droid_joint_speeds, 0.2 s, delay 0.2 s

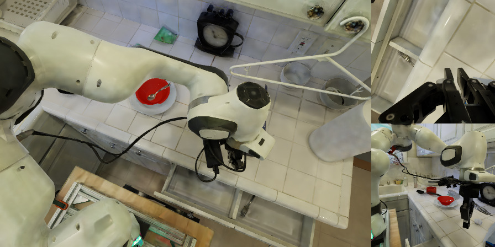R joints 58 55 -87 -140 58 124 -9, 367 -257 123, -13 -12 -98, 85 50 -17, 13. Camera 166 -173 811, 35 15 -93, 40 -92 0

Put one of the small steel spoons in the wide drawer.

[0.36, 0.19, 0.11, 0.21, 0.17, -0.06, 0.88, 0.85]
